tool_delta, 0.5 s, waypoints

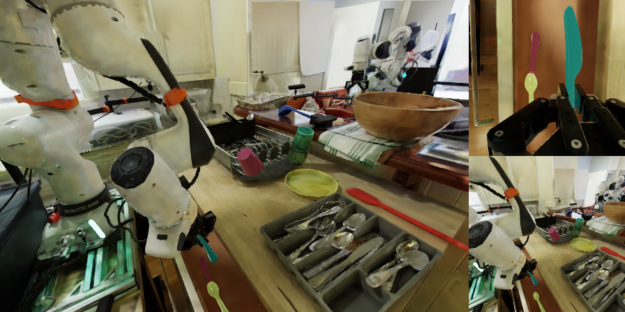R -115 443 375, 13 92 37, 80 -32 51, 12. Camera 437, -3 44 90, 100 6 0

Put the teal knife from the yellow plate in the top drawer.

R476481546505496502491
